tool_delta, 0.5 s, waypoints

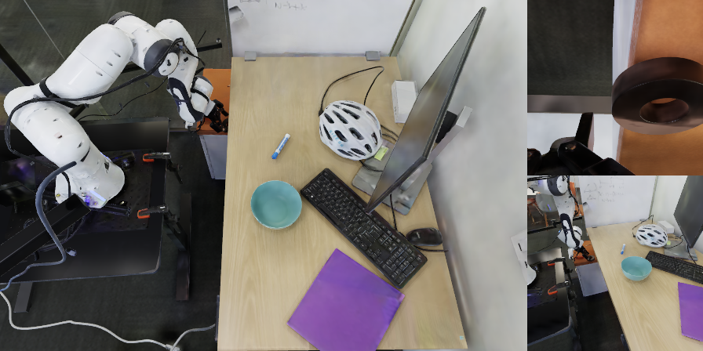R -162 1291 928, 55 83 2, -3 0 100, 87. Camera 1104, 0 89 45, 100 0 0

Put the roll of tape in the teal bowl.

R502505526499501498500
